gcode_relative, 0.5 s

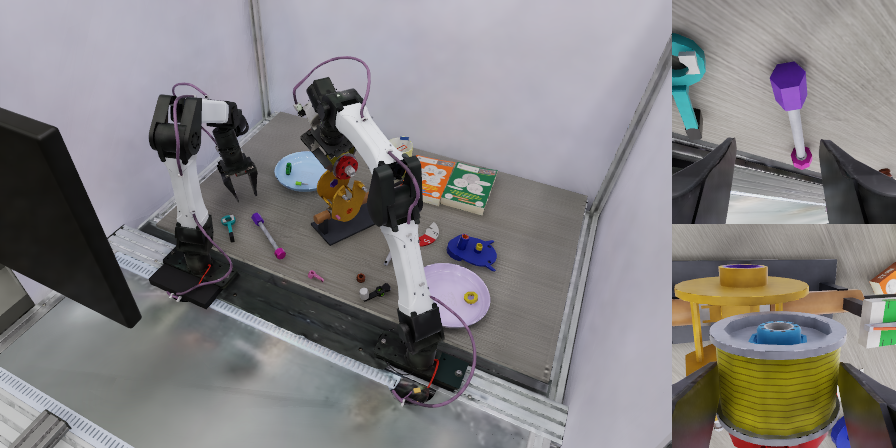R 324 62 237, 48 30 -82, 83 -45 32, 66. L 241 317 83, -1 -21 -98, 75 -65 13, 45. Camera -623 -412 1006, 65 33 -69, 45 -89 0

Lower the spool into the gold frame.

T1 G91 G1 X0.5 Y-0.6 Z0.4 A0.0 B0.0 C0.0 S25.1
T2 G91 G1 X-0.3 Y-8.0 Z-11.4 A-1.3 B1.4 C3.8 S43.5
